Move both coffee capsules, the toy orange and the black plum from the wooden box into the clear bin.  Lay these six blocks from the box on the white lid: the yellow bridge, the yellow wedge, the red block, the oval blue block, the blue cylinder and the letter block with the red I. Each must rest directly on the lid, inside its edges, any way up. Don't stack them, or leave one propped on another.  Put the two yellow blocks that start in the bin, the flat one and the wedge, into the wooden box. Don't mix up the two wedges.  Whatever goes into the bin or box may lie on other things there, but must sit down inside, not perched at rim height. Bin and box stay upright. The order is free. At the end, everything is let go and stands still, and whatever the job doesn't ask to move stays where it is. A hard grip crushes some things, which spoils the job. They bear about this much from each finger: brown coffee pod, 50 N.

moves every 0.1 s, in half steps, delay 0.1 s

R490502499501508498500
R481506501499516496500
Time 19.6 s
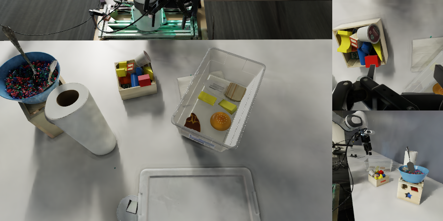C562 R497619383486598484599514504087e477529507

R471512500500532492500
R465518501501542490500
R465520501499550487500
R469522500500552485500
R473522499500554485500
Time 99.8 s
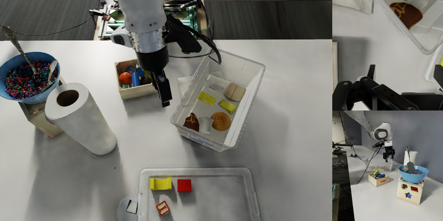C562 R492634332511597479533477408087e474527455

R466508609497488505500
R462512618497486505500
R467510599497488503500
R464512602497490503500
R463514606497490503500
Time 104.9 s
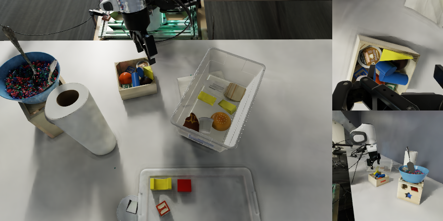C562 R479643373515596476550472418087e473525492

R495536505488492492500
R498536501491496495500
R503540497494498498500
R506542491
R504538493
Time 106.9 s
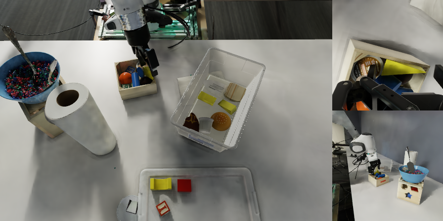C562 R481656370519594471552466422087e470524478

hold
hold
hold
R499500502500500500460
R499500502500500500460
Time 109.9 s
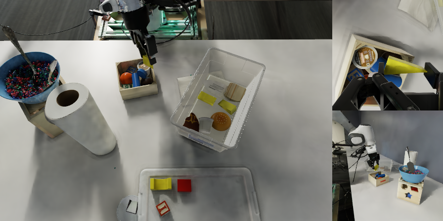C562 R481642372519594471552466422064e471525493

hold
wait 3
R514494479
R528488456
R543484433
R552486417501502498490
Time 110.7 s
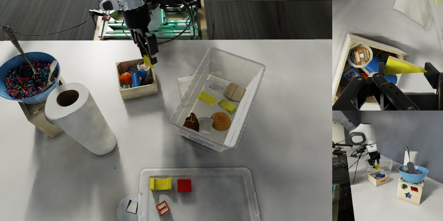C562 R484638368519594470552465422064e472525491

R554490407
R543500425
R544502423
R549502420503500497490
R555496411503502495490
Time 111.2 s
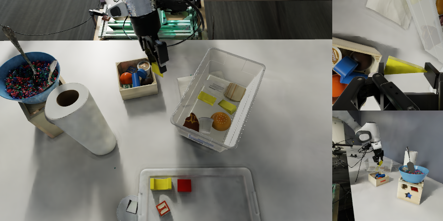C562 R491635356519593470551464422064e473524481

R547498426
R548500422
R551502418501500496490
R557500410
R549502424501500496490
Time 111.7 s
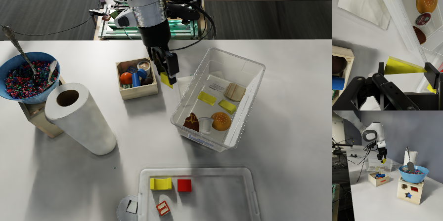C562 R499632343521593470549463421064e475525469

R552504421501502496490
R553504417
R558502408502502494490
R552504423
R553506419
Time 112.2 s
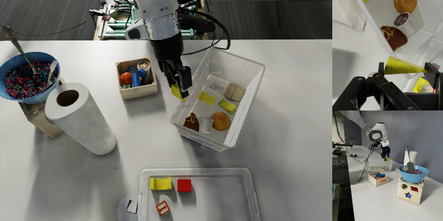C562 R506631332522593469547462420064e476526459

R554508415501502496490
R560506407
R554508421
R555510418502500494490
R558510414
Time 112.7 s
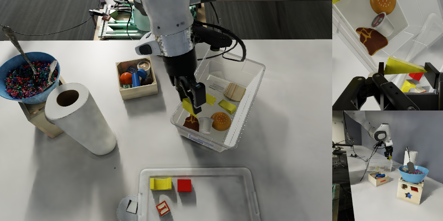C562 R514630318523592469546462420063e477531447

R563510405500502494490
R555510420
R557516418
R558518414501500496490
R565516406501502496490
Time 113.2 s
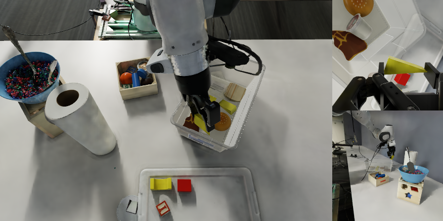C562 R522630305525592469544460419063e479537436

R557516418
R558522414
R559526410499500496490
R563528403
R555526418
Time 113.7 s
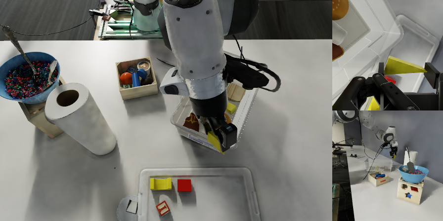C562 R529631294527591469542460418063e482544426

R556534416499500498490
R558542414
R564546408499502498490
R556542422
R555556426
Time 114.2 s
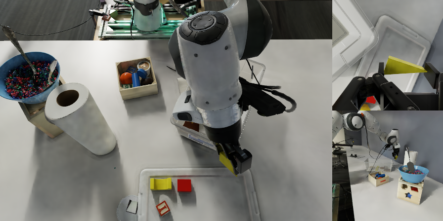C562 R537636281529591469540459418063e486558414

R552570431
R552578431
R544586444496500499490
R539584457
R531574469
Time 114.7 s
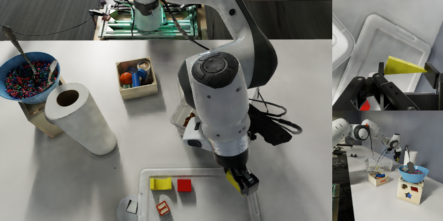C562 R541647273529591470539460417063e489571407

R528548474494500500490
R527536478492500500490
R526530480492500500490
R526530482492498500490
R523530483492498500490
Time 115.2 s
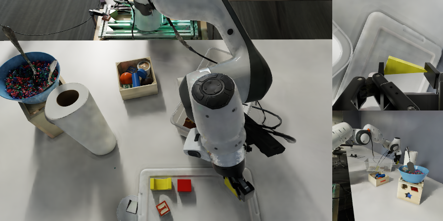C562 R541656272529591471539461416063e490578404

R523526483492498500490
R525526484492498500490
R525526484492498500490
R525526484490498499490
R525526484489498501490
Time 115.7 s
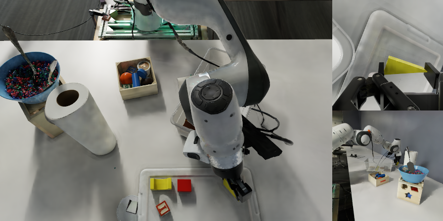C562 R541659272529591471538461416063e490579404

R525520484491498502490
R525516486491498502490
R523512485491498502490
R523510485492498500490
R523510485492498500517
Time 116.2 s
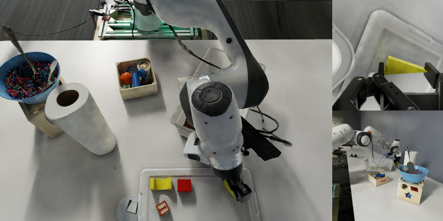C562 R542661272529591471538461416063e490581403

R522510487492498500517
R520510489492498500517
R515508492494498500512
R507504496
hold
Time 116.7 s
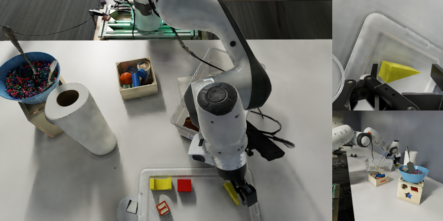C562 R545662270529590468539458418080e492582403

R496496499
R496496501
hold
hold
hold
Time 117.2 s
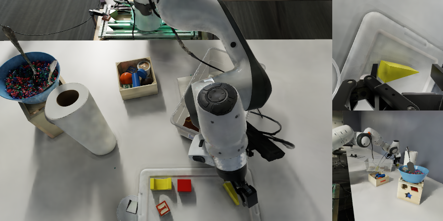C562 R545662269529590467539457418080e492582403

hold
hold
hold
hold
R501500504
R501500504
R501500504
R501500504
R501500504
R501498504
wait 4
R492478508
R485458517
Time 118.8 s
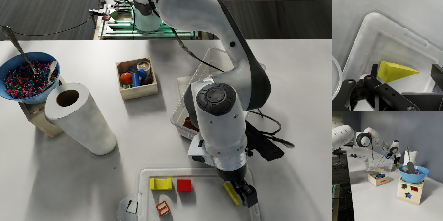C562 R544662270529590467539457418080e492581403

R488426515
R490402514
R488398520504496501467
R484406527505494503467
R467430545505490505470
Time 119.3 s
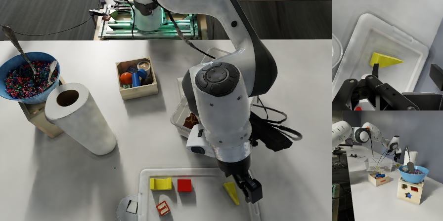C562 R543646271530590467540457419067e489572407

R453450560505486505480
R441466573504482507491
R452480564505486505500
R449484567505484505500
R447486573503480505500
